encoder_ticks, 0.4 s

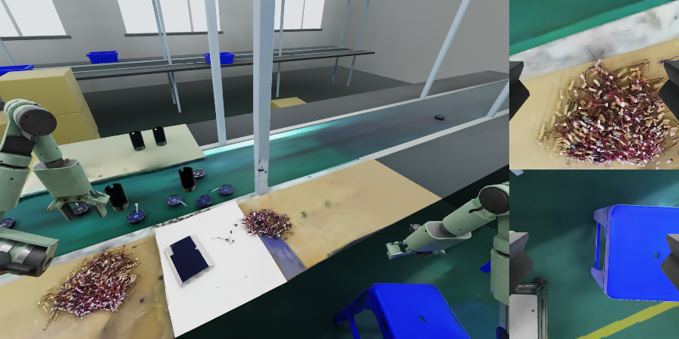R joints 115 -71 -65 -119 27 134 6, 497 -457 49, 28 -1 -96, 2 -100 2, 75. L joints 37 67 -87 -94 -45 140 -44, 568 509 137, 0 0 -100, 16 -99 0, 75. Torso joints 505. Base. Camera 102 1 648, 81 0 -58, 0 -100 0
3361,1241,1306,689,2353,3571,2113,75,2468,2815,1063,979,1541,3642,1551,75,505,0,0,2048

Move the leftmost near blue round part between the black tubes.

3361,1241,1306,689,2353,3571,2113,75,2468,2815,1063,979,1541,3642,1550,75,505,19,8,2027
